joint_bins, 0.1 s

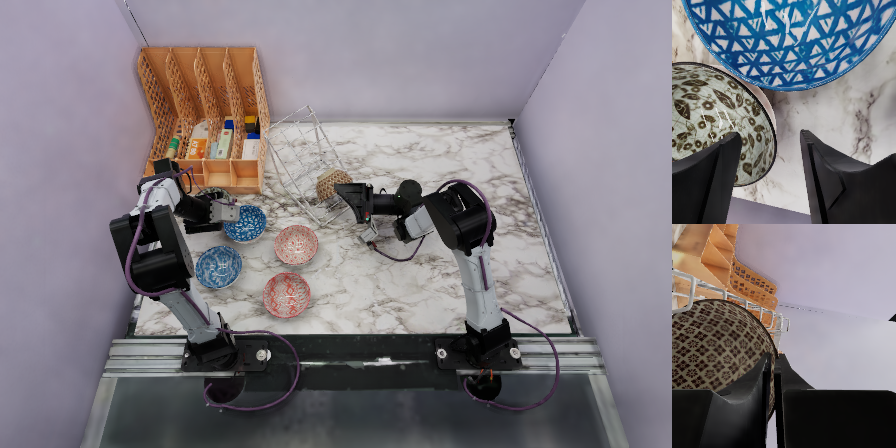R joints 24 133 60 85 -66 -100, 399 30 137, 0 100 8, -34 -7 94, 5. L joints 20 103 69 -49 26 109, 352 384 58, 24 -37 -90, -97 -2 -25, 50. Camera -168 42 961, 49 -1 -87, -1 -100 0

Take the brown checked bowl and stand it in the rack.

128 127 127 123 128 126 124 127 127 127 129 126 127 20
